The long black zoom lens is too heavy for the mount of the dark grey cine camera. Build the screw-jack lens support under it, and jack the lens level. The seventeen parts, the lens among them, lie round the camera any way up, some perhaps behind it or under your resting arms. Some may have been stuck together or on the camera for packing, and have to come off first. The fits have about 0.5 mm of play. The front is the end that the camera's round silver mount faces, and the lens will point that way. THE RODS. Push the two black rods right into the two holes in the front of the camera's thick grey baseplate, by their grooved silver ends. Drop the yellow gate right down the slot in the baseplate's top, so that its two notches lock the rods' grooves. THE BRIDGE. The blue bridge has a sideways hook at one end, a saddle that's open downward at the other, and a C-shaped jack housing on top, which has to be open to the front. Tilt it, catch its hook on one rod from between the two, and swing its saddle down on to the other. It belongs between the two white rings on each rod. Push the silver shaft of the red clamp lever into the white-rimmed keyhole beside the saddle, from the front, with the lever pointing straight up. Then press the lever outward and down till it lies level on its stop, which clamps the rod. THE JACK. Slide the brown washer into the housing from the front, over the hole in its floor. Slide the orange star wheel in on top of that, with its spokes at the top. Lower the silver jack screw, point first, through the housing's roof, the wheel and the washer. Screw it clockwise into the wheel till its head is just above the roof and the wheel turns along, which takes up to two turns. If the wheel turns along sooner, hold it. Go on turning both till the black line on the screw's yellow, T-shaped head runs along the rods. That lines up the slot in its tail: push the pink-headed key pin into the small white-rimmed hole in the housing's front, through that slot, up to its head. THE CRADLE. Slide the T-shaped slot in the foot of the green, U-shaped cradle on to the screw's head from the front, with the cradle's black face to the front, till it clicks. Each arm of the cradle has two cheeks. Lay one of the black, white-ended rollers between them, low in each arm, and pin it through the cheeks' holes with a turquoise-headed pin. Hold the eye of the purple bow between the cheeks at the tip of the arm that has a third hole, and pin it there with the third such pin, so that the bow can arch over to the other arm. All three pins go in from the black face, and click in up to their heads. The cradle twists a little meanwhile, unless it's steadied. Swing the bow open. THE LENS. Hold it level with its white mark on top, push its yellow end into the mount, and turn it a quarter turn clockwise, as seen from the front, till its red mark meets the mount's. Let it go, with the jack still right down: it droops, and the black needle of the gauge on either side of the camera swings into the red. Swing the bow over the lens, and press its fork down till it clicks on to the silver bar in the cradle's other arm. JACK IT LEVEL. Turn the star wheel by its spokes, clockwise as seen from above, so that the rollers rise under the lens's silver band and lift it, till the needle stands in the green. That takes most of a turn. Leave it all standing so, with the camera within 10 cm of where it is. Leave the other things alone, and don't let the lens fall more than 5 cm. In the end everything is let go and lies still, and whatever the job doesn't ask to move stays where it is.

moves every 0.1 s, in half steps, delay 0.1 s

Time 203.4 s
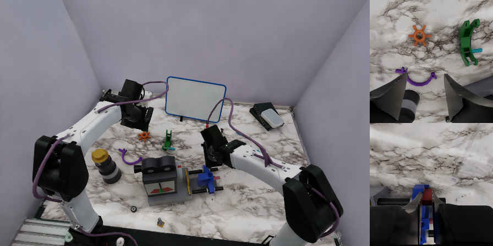C551 R531688348492586550599500516015 L458667379515586549596500472060

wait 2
R500502515516498501504
R499504529532500504500
R498510541546502506500
R498512552558504508500
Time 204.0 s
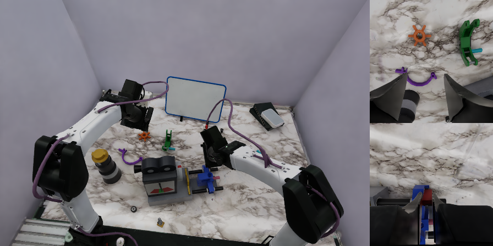C551 R531688348490583555598500518015 L458667379515586549596500472060

R497520558550504507500
R497526556536504505500
R501530538504504499500
R503532530483504495500
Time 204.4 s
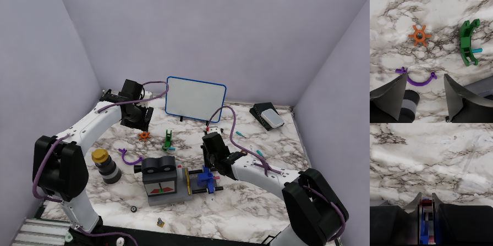C551 R530690354488573568598499519016 L458667379515586549596500472060

R505532523464504493500
R506532514454504494500
R508528507451504495500
R510526503449504495500
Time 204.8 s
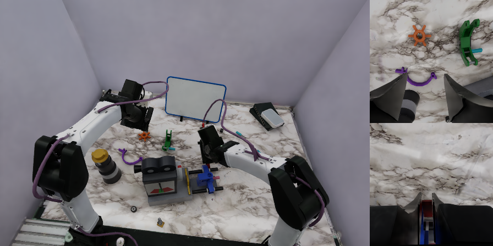C551 R529694356492586551598498520015 L458667379515586549596500472060

R510526501449506495500
R511526499450506493500
R512528495458506493500
R514528494466506496500
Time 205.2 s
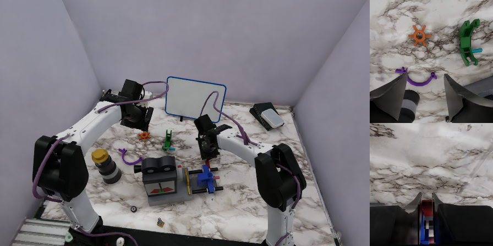C551 R529697357496596528598498520015 L458667379515586549596500472060

R516530488478506497500
R517532485482506497500
R517532485487504496500
R518534483487504496500
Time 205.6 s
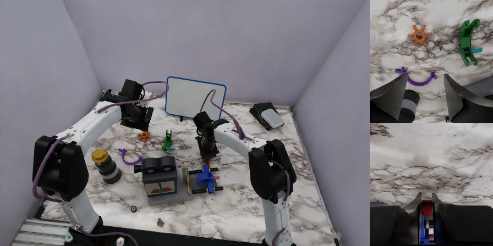C551 R529698356497598521598499520015 L458667379515586549596500472060

R517528486490504497500
R516522490492504498500
R512514495496504499500
R510504501499504502500
R510504501
R510504501
R510506501
R510504501
R510504501
R510504501
R510504501
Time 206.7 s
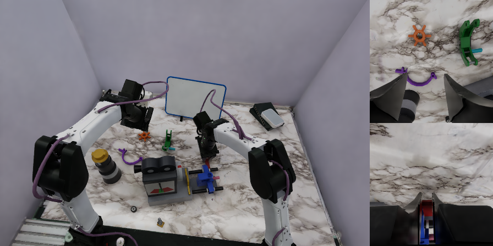C551 R529698356496598521598500519015 L458667379515586549596500472060

R508504500
R508506500
R508506500
R508504500
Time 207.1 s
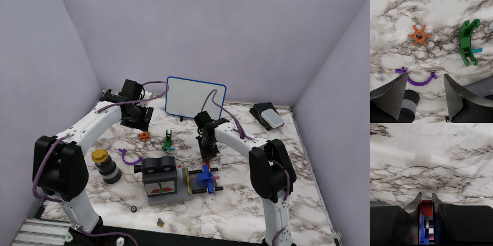C551 R529698356495598520598501519015 L458667379515586549596500472060

R506504500
R506504500
R506502500
R506502500
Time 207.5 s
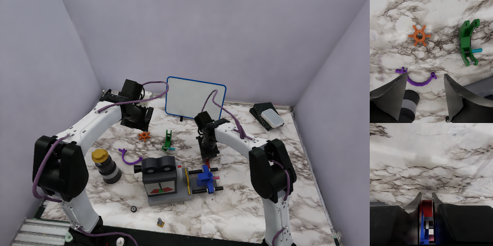C551 R529698356495598520598501518015 L458667379515586549596500472060

R506502500
R504502499
R506496500517502499500
R506488500533502502500
R508482502547502504500
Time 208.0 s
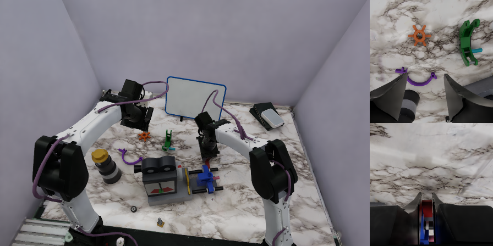C551 R529698356493596526599503517015 L458667379515586549596500472060

R506476502552500502500
R504474499553498498500
R507474498553500498500
R507474498555500498500
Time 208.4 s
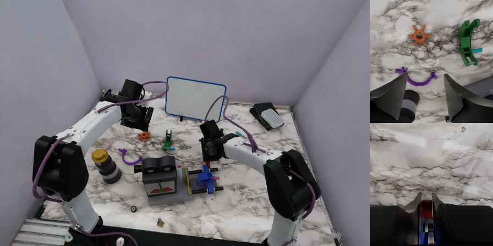C551 R530695356488585551599504516015 L458667379515586549596500472060

R508476496554500500500
R509474492543500497500
R509474490533500494500
R508482494518498489500
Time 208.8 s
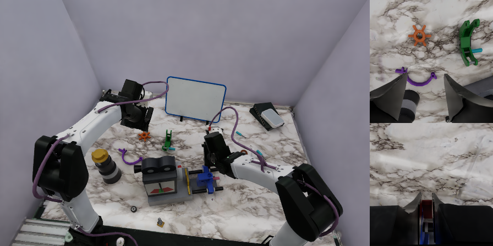C551 R530692356486570570599505515015 L458667379515586549596500472060

R508486494510498488500
R508488496505498489500
R509490497504498489500
R508490496504498489500
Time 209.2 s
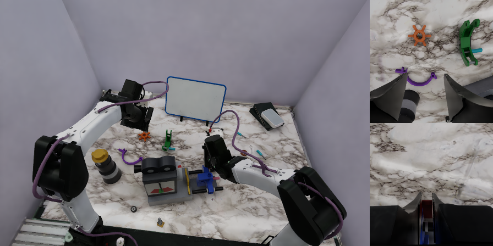C551 R530691355486568572599504516015 L458667379515586549596500472060

R508490496504498489500
R509490497503498490500
R509492497500500494500
R508496496
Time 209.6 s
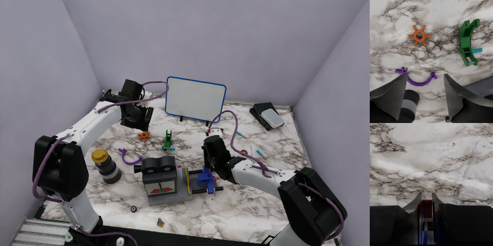C551 R530690355487567573599501517015 L458667379515586549596500472060

R505500497
R505502497
hold
hold
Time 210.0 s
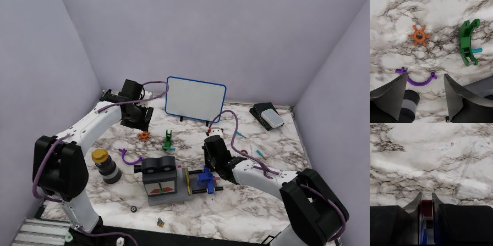C551 R531690355488567573599500517015 L458667379515586549596500472060

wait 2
R504502501
R503500503503500499500
R505500504
R505500504
R506508508498500499500
R505514512492500498500
R502520513477500495500
R498526514463498492500
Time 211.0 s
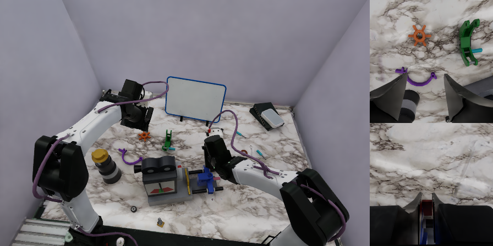C551 R531690355488569571599499517015 L458667379515586549596500472060

R498534514450498493500
R499538510445498493500
R500536506445500495500
R501536504445502495500
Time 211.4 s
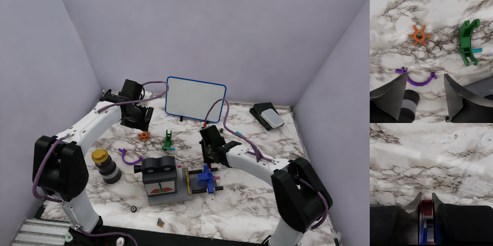C551 R530693356492585552598498519015 L458667379515586549596500472060

R502536501447502496500
R503536499447502496500
R507542492453502496500
R511550485459502496500
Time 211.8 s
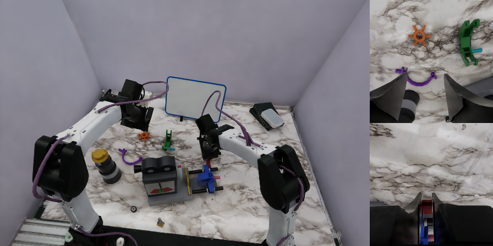C551 R530695356496596529598498519015 L458667379515586549596500472060

R514560477466502494500
R518572470471502493500
R519574466473502492500
R522576465473502492500
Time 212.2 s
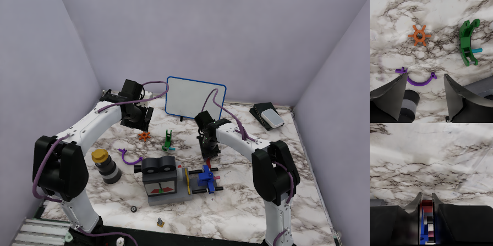C551 R530696356497597523598499519015 L458667379515586549596500472060

R517566474479502493500
R512554481482502497500
R506534494490502499500
R500516506497502503500
R500518506
R501518504
R501520503
R501520503
R501520503
R501520503
R501520503
R501518503
R501518503
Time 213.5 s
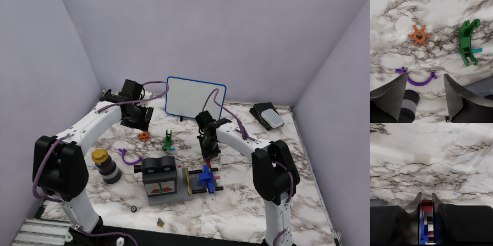C551 R530696356496598521598500518015 L458667379515586549596500472060

R501516503
R501516503
R501516503
R501516503
R499516502
R497518503
R496522501
R496526501
R496534499497500495500
R499544497497500495500
R499542497
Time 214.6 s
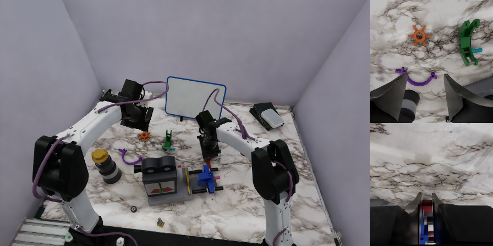C551 R530696356495598520598501518015 L458667379515586549596500472060

R499548496495500494500
R502554494495500494500
R502560494495500494500
R504564493494500494500
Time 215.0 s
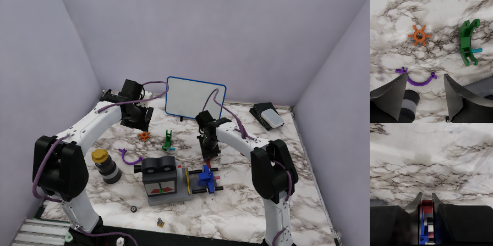C551 R530697356495598520598501518015 L458667379515586549596500472060

R505566491494500494500
R506564487492500491500
R506546487495500494500
R506538487497500495500
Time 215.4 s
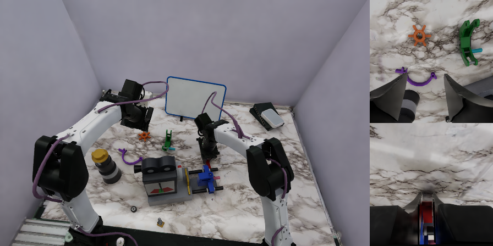C551 R530701356496598518598500518015 L458667379515586549596500472060

R506538487497500495500
R506538487497500495500
R508538488497500495500
R506538487497500495500
R506538487497500495500
R508538488497500495500
R506538487497500495500
R506538487497500495500
R504520493499500497490
R501502498500500500490
R501502498500500500514
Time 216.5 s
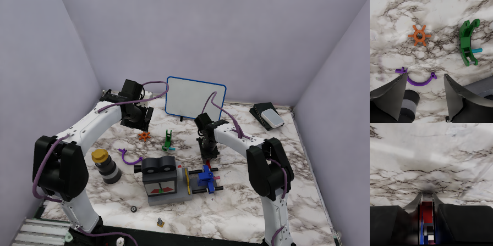C551 R530701356496598518598500518015 L458667379515586549596500472060

R501502498500500500513
R501504498500500500512
R497502497
R497500497
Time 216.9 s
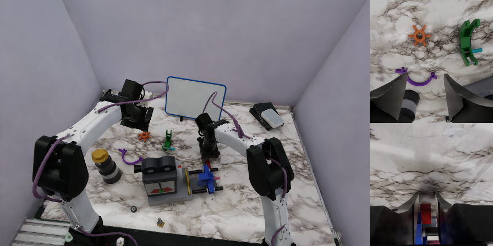C551 R531702356497598518599500517027 L458667379515586549596500472060

R497500497
R497500497
R498476493
R502452488
R505424483500496500500
R507396479499492502500
R504384487500480506500
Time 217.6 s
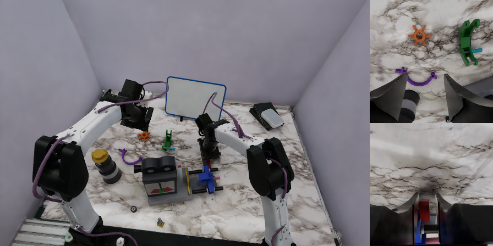C551 R532700354499599514598499518027 L458667379515586549596500472060

R502382494501470511500
R504402495500458513500
R506422487496450513500
R511434487493446515500
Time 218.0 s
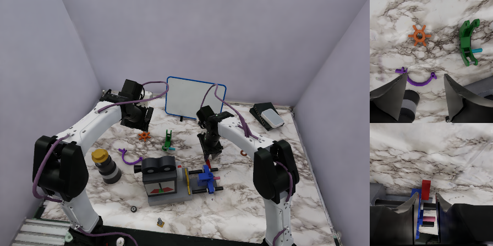C551 R532689353493599512594503533027 L458667379515586549596500472060

R511432491497442518500
R508430496500442519505
R504432493502440521505
R503432490501440523500
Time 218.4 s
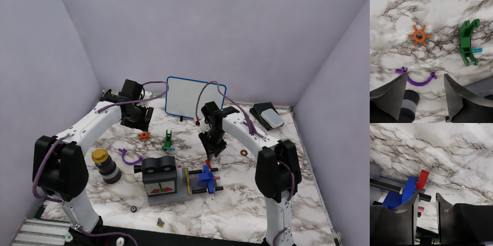C551 R534685353485599505583510555031 L458667379515586549596500472060

R502432492503440524500
R502432492506442527500
R503434490508442528500
R502434488509442530500
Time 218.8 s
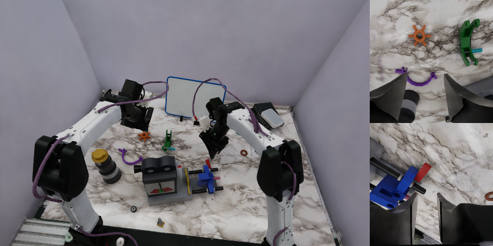C551 R536681353475597499565517574032 L458667379515586549596500472060

R501428490511442531500
R500426487516444534500
R499428483518444535500
R499438470520446536505
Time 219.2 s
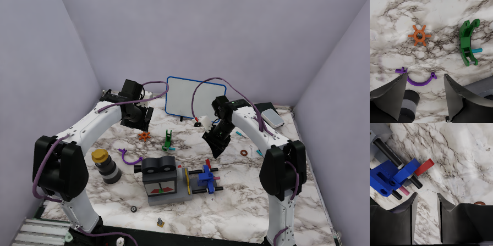C551 R538677353465594496542520588032 L458667379515586549596500472060

R501454456520446536505
R504476440518446535500
R503486438520446538500
R500494441523450539500
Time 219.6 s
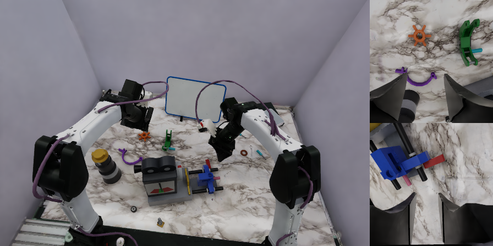C551 R541676345456589490518520596036 L458667379515586549596500472060

R495496448526456537500
R490496457527464536500
R487492469525470533500
R486490479523476528500
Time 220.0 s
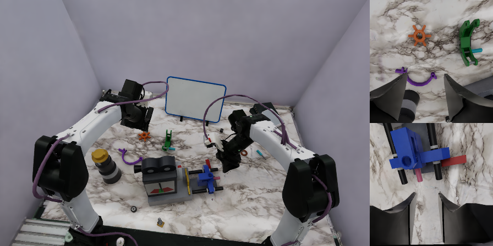C551 R543679336448584487498515599036 L458667379515586549596500472060

R486488483519480525500
R486488483516484522500
R488486484514488521500
R488484484512490521500
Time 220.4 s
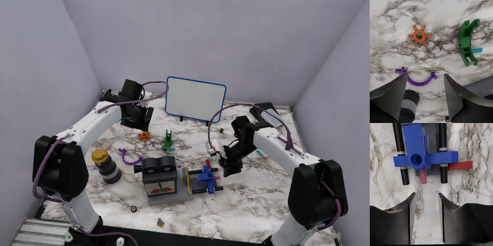C551 R543681333444582487489509599036 L458667379515586549596500472060

R490484484512490521500
R488484484511490518500
R488482486509492518500
R486480491508494515500
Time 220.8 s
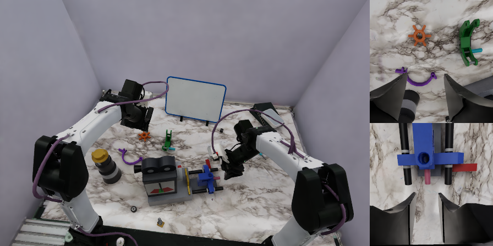C551 R544683331442580487485505599036 L458667379515586549596500472060

R487478496506498514500
R487478496504498514500
R489478495503500511500
R489478495503500511500
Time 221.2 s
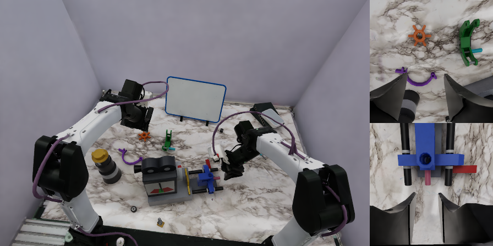C551 R543682331441580488484503599036 L458667379515586549596500472060

R490480493501500511500
R494486494500500508500
R495494494
R499502496
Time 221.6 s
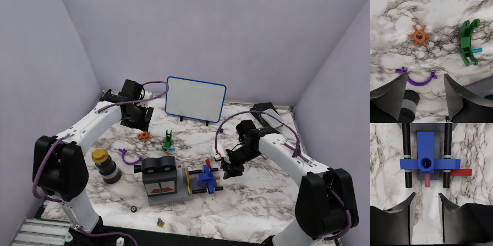C551 R542679331437577489484500599036 L458667379515586549596500472060

hold
R501504498
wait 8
R495520496
R489534495
R489540495499502497500
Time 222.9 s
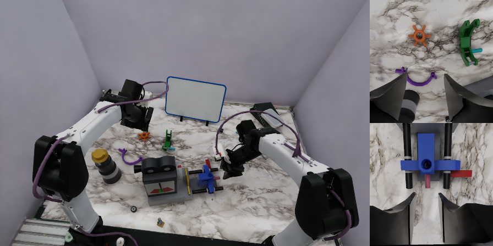C551 R542681330437576488484502599036 L458667379515586549596500472060

R487540502
R484534510
R486532512503504499500
R488528511
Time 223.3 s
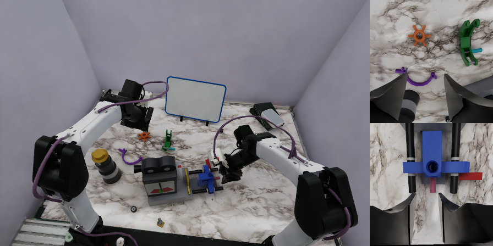C551 R541685328437576487484503599036 L458667379515586549596500472060

R490526512
R489526509
R489526509
R489528509
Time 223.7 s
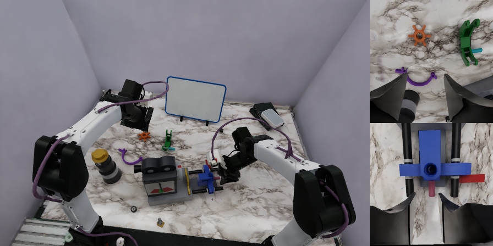C551 R540688328437576488485504599036 L458667379515586549596500472060

R491522510
R493516510
R495510509
R495508509
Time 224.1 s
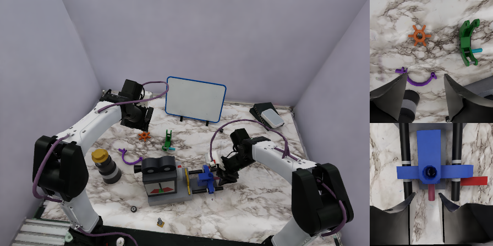C551 R539690329436576488485503599036 L458667379515586549596500472060

R496508507
R498508506
R501508504
R503504503
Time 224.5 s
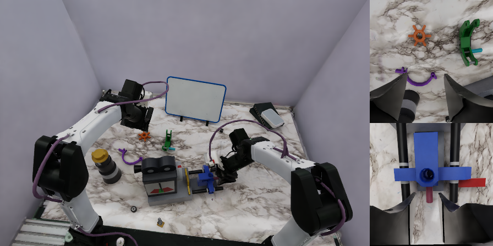C551 R538691329436576489485503599036 L458667379515586549596500472060

hold
hold
hold
hold
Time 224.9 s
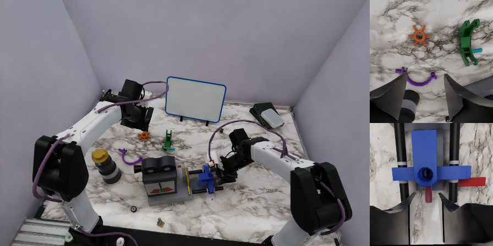C551 R538691330437577489486502599036 L458667379515586549596500472060

hold
R500500500500500500464
R500498500500500500463
R500498500500500500476
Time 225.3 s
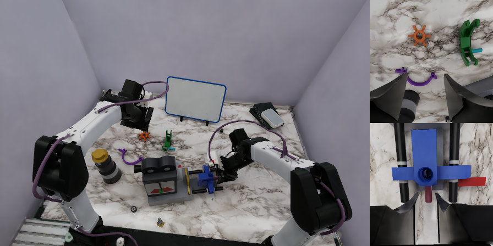C551 R538691330437577490486501599010 L458667379515586549596500472060

R501500498500500500491
R501500496500500500491
R501500496500500500491
R501500496
R501500496
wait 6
